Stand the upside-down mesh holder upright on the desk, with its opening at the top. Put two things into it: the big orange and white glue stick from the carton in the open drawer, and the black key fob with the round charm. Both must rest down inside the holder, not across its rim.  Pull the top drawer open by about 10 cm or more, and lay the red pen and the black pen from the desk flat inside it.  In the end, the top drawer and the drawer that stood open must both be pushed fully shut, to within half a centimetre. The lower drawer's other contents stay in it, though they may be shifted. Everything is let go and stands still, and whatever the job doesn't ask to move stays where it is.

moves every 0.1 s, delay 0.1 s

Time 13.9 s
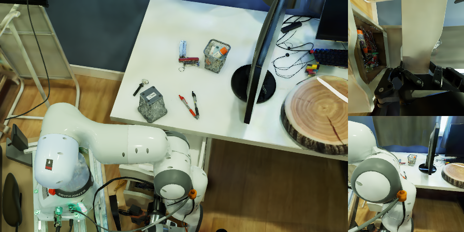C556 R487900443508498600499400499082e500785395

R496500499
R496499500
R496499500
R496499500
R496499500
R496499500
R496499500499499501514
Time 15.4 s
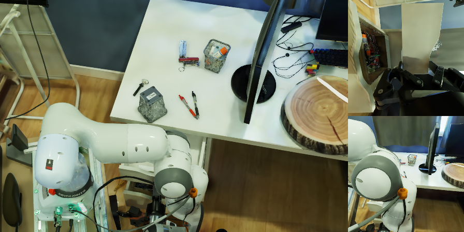C556 R485900442504501600500400501088e500784396

R504500502500503501500
R503501501500503501500
R503503500497503501500
R502506499493502501500
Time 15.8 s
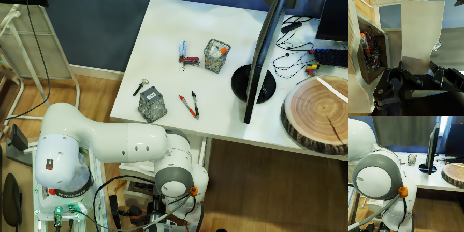C556 R486900443506501600500400501088e500783397

R501508496486501501500
R500509493480499501500
R499505490476498501500e508450519
R499505488472498501500e507443524
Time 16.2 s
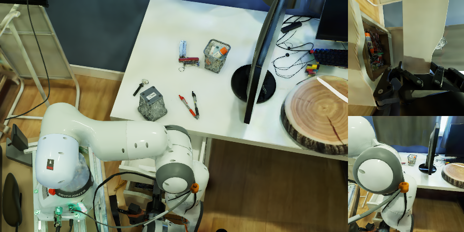C556 R486901442508510599501401510088e501779399

R499505487474498501500
R499504488477499501500
R499504490484499500500
R498504492490499500500
